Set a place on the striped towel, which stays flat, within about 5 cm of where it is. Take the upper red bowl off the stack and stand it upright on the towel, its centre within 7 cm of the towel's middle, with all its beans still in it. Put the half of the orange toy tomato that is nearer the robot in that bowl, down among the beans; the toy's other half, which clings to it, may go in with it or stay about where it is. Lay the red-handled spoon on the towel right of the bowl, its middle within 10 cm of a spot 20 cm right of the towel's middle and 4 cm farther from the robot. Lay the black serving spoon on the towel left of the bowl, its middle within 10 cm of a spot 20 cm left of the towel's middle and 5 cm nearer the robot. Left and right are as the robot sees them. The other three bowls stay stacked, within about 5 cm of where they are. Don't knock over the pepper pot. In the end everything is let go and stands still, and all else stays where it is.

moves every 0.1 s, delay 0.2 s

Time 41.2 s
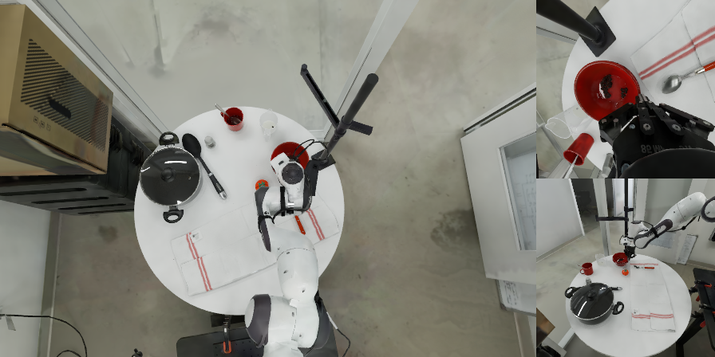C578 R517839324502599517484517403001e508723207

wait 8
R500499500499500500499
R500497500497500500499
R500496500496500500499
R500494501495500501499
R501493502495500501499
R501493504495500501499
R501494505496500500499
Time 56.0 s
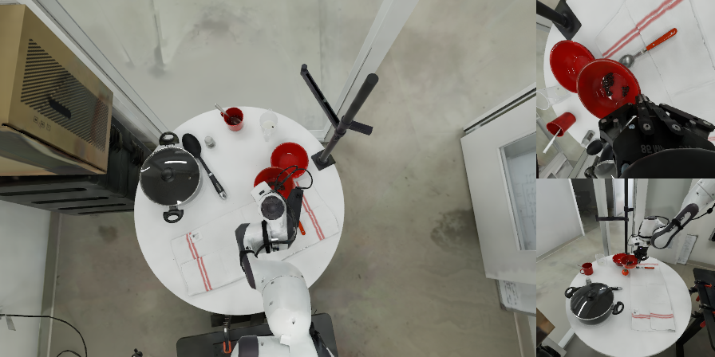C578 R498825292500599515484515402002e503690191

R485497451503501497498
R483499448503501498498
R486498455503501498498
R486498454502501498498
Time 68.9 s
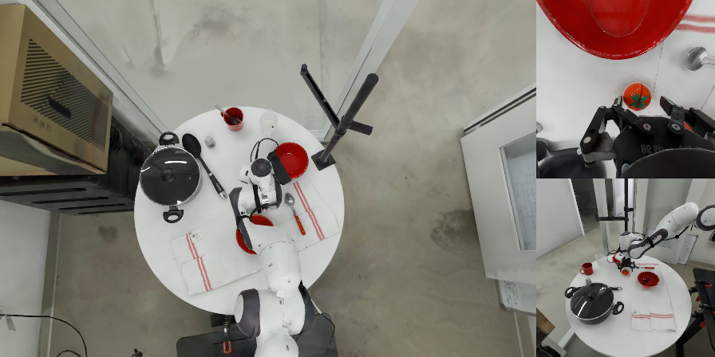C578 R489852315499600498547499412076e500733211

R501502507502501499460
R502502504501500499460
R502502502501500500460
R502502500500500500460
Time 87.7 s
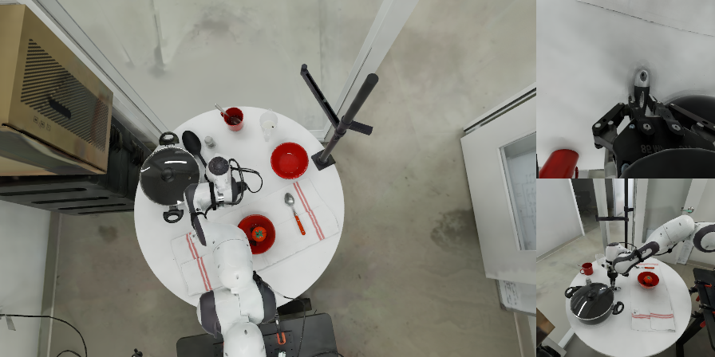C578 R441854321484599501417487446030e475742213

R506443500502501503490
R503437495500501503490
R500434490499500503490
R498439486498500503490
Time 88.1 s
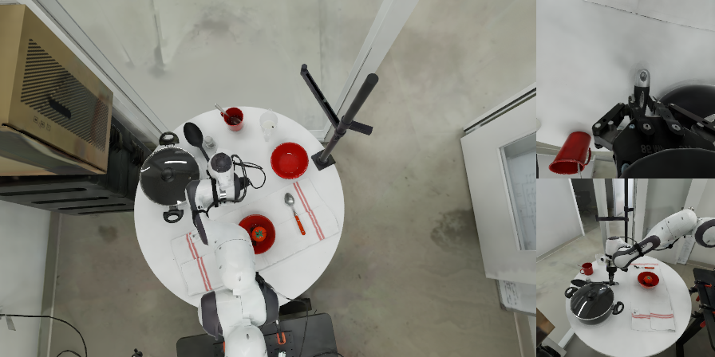C578 R444844326484598506416490447030e477736212

R497445483497500503490
R497461480495500503490
R497473479495500503490
R496482480495501503490
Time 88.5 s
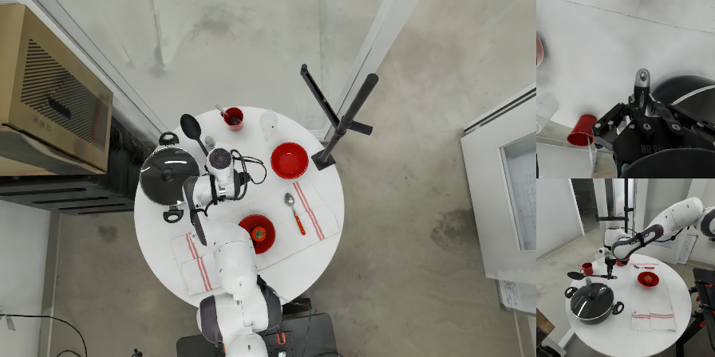C578 R445830328484598510416491446030e478727211

R496486481495501503490
R496486482495501503490
R496485484496501503490
R497485485496501502490
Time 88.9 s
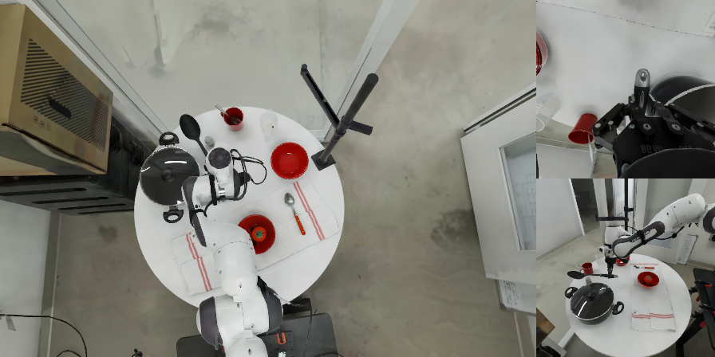C578 R445828327484598509416491446030e478724211

R498489487497500501490
R499494489
R499501493
R499504496
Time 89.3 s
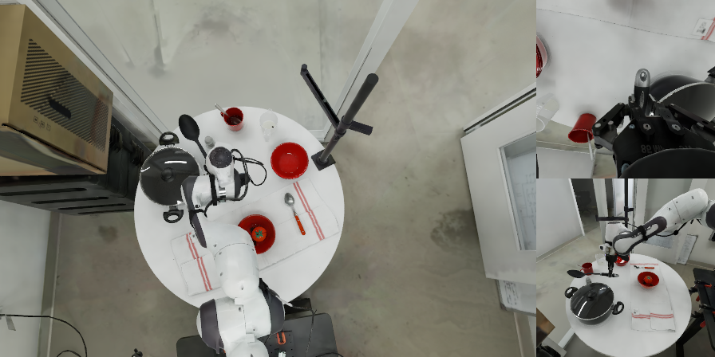C578 R444824325481598506416488447030e479721210

R500505500
R500504503
R500502505
R500501505
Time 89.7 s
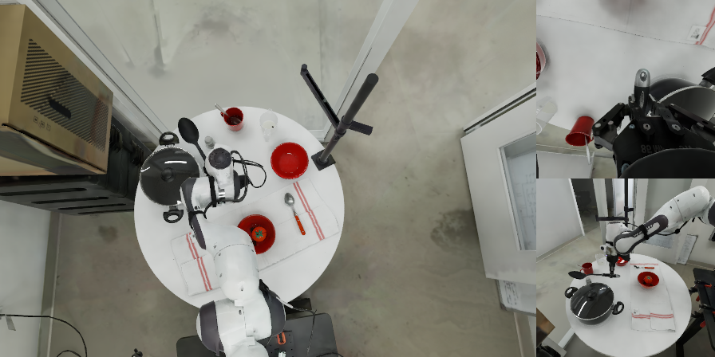C578 R444824322482598504416487447030e480719209

R500501505
R500501505
R500501505
R499501505
R499501505
R499501505
R499502504
R499503503
R499503502
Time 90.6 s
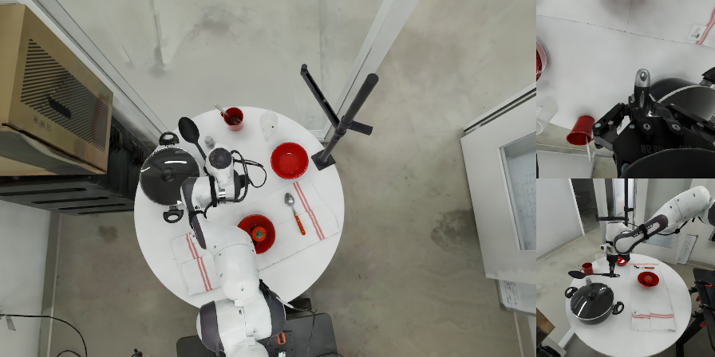C578 R444824323481598505416487447030e480719209

R499502502
hold
hold
hold
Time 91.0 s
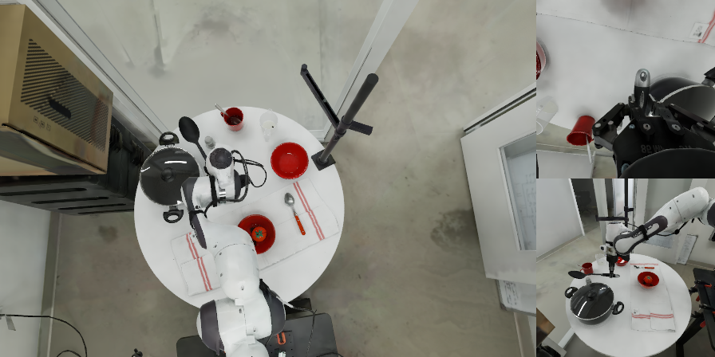C578 R444825323481598505416487447030e480719209

hold
hold
hold
hold
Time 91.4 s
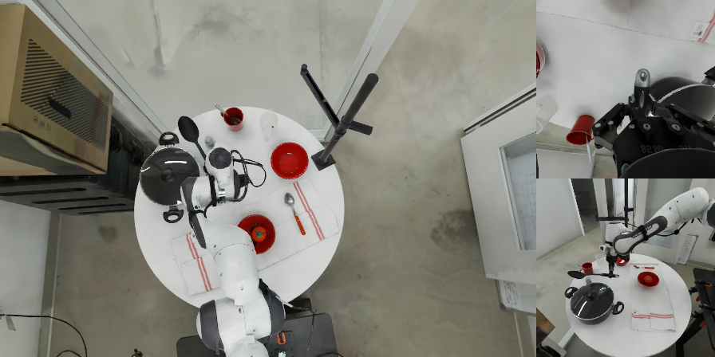C578 R444825324481598506416487447030e479719209

R504494486499502500490
R506488472499504500490
R508482459499505500490
R511475446498506500490
R513470438497507500490
R512473445497505500490
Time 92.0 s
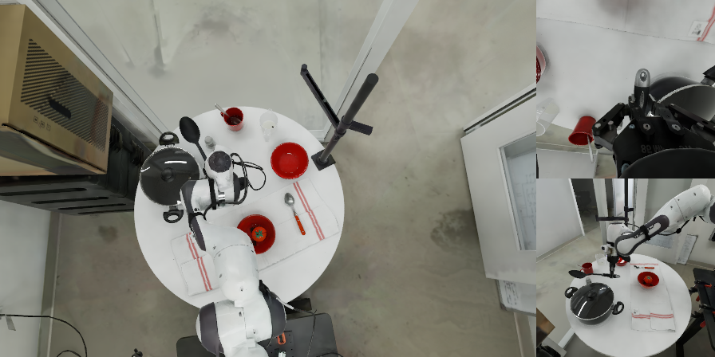C578 R444824321481598507414487450030e480715208

R512475441498505500490
R510477439498506500490
R510479434498507500490
R508482443498505500490
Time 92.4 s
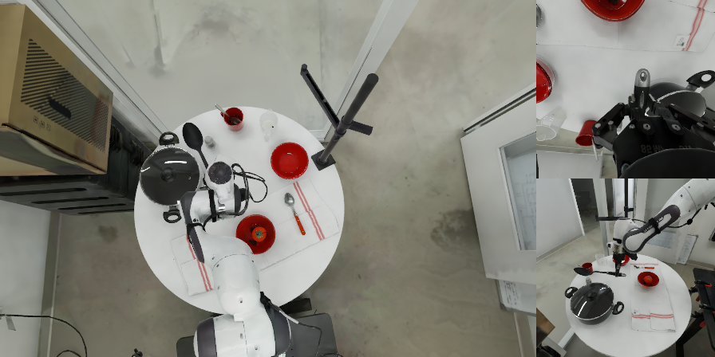C578 R446818312482598507412487454030e482703203

R507484441498505500490
R505486439499506500490
R504489434499507500490
R504490443499506500490
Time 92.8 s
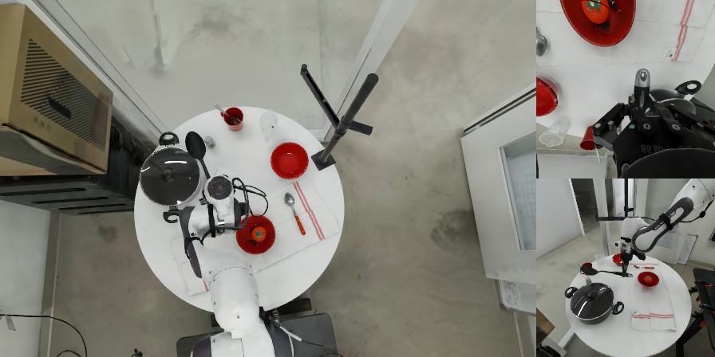C578 R447815299483598507409487460030e482692195

R502493442499506500490
R500496441499507500490
R498499437499508500490
R499499446499506500490
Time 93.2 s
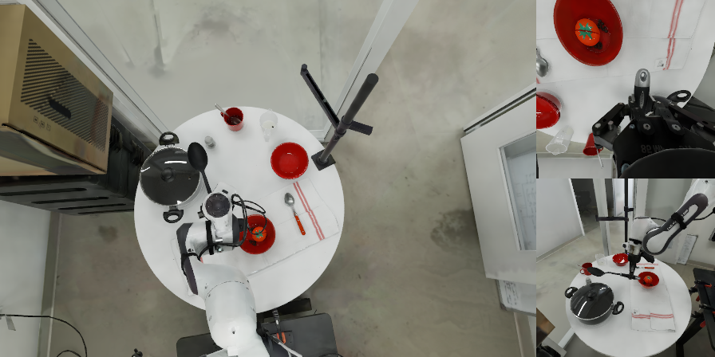C578 R446814288483598507407487465030e482685189

R498500446499506500490
R497501446499506500490
R495504442500507499490
R496502450500506499490
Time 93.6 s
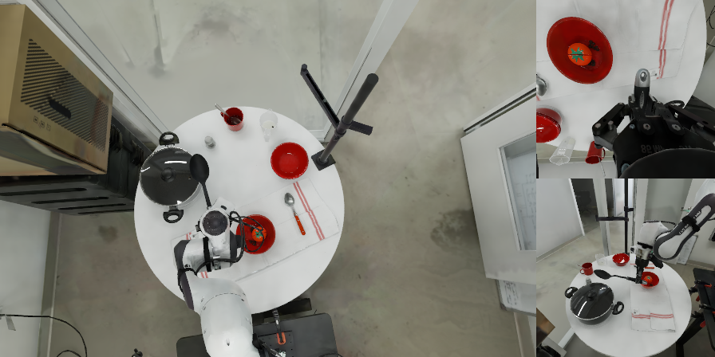C578 R444816274483598507405486472030e481680183

R496502448500506499490
R496502447500507499490
R496504443500507499490
R498502451500506499490
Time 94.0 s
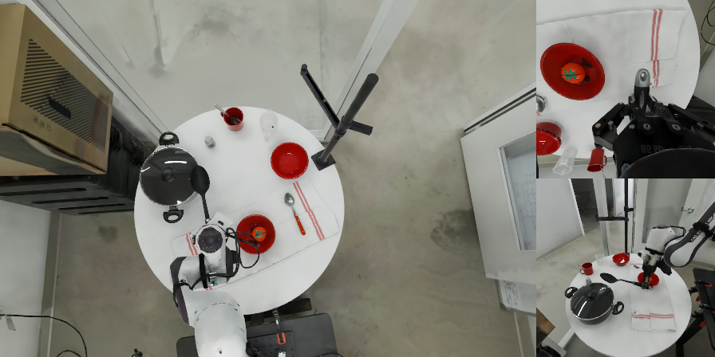C578 R442819264484598507404486477030e479677179

R498502450499506500490
R498502449499507500490
R497503445500507499490
R499502452500506499490
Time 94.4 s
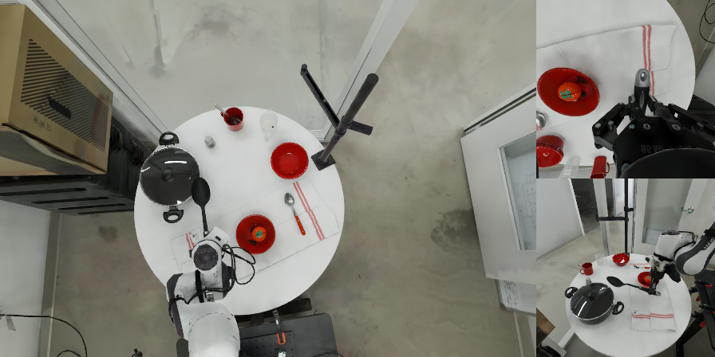C578 R439822252485599507402486483030e477675176

R498504451500506499490
R499506451500507499490
R498509449500508499490
R499517452500506499490
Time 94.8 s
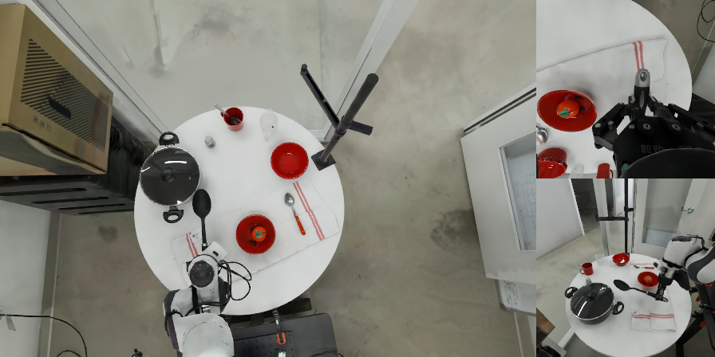C578 R436826241485599507402486489030e475673173

R500524457500505499490
R503532469500503499490
R505538479
R506532487
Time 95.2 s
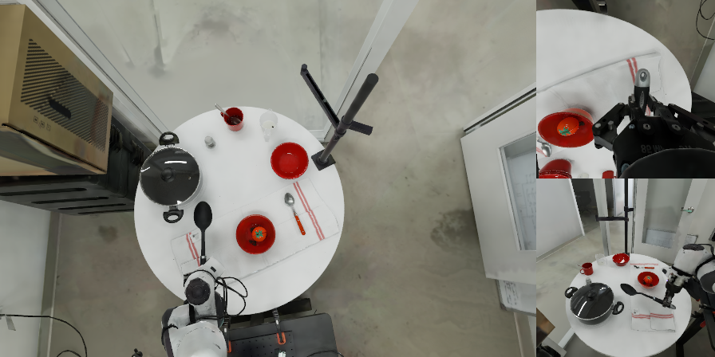C578 R433831228486599508401486496030e472674173

R506531492
R505528495
R503526498
R503522498
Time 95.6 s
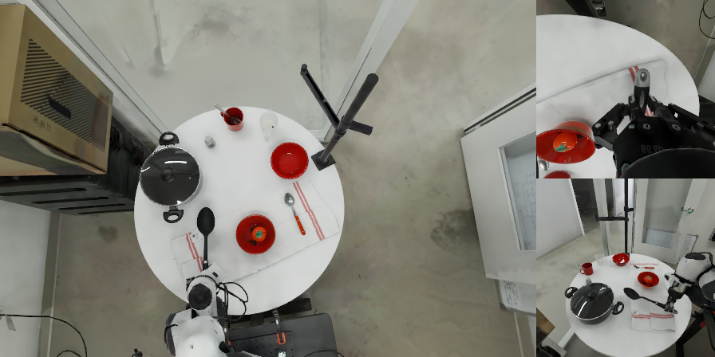C578 R434840225486599508401487497030e469679180

R503520498
R503517497
R503515497
R503513497
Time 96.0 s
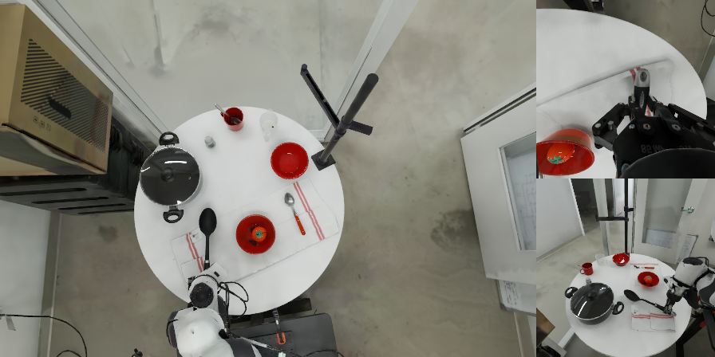C578 R434845225486599508401486498030e468684185

R503513497
R504512497
R504511497
R504508497
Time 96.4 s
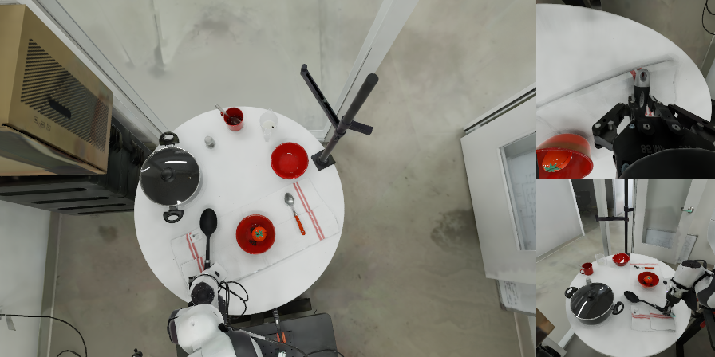C578 R434849225486599508401486499030e467687188

R504505497
R504503497501498499516
R504501497501497499516
R504501496500498499516
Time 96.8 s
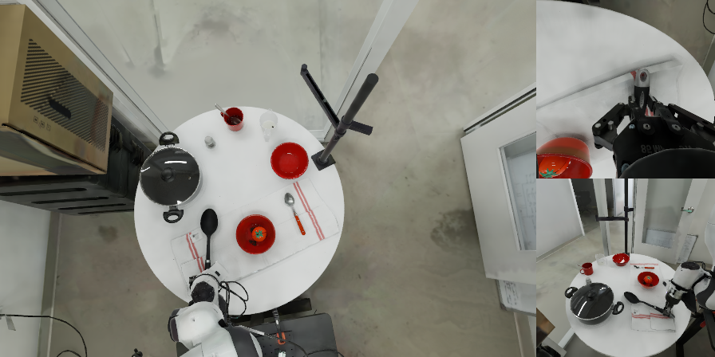C578 R434851225486599508401486499030e466689190

R504501496500498499509
R504500496
R503500496
R502500497
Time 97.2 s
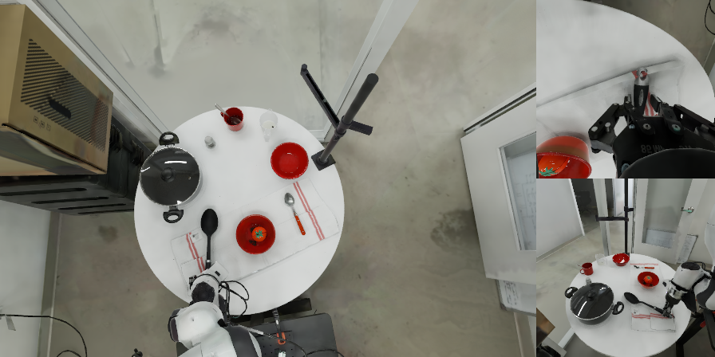C578 R434852225487599508401487497046e466689190

R501499498
hold
hold
hold
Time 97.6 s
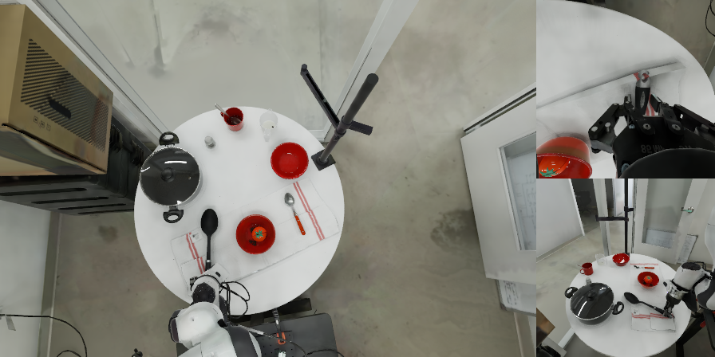C578 R435852224487599508401487497046e466689190

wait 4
R502485499
R504471498
R508449501500500500513
R512432503499501500513
R515422507498501500529
R519417511497501500520
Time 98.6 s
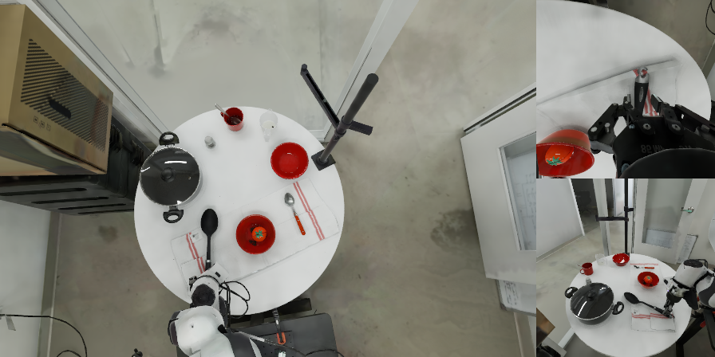C578 R435846225487599510401487496053e467684185

R520428509497500500529
R519440506498500499520
R514463500498499499511
R508481495
